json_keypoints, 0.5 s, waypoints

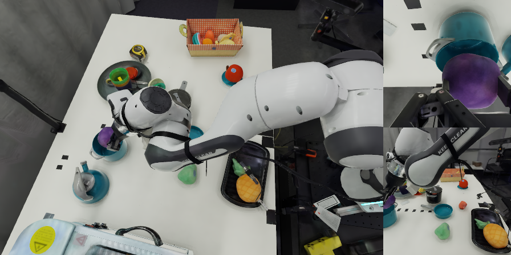R 879 -7 149, 58 -1 -82, 0 100 -1, 62. Camera 563 245 832, 7 -43 -90, -99 -16 0
{"arm": {"points": [810.0, -4.9, 246.9, 879.0, -47.6, 149.4, 879.2, 34.5, 148.2]}}

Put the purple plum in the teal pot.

{"arm": {"points": [842.2, -4.0, 234.7, 912.3, -34.0, 137.4, 912.6, 25.8, 137.5]}}
